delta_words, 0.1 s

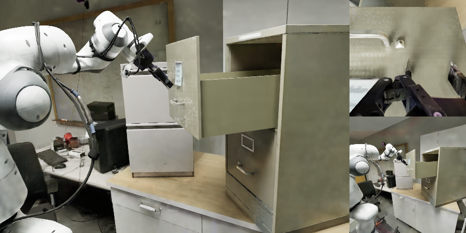R -27 91 934, 65 73 20, -26 -2 96, 56. Camera 680, -1 23 97, 100 5 0

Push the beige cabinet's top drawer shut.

R right 87 down 4 away 27 tipright 7 open 1
